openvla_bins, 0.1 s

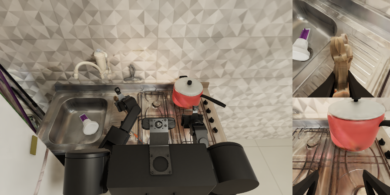R 248 102 1019, -7 -40 92, 100 -2 7, 69. L -170 39 1124, -44 3 90, 78 -47 40, 19. Camera 1092, 0 -69 -72

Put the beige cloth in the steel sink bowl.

134 119 125 125 124 121 178 116 127 131 128 128 129 0
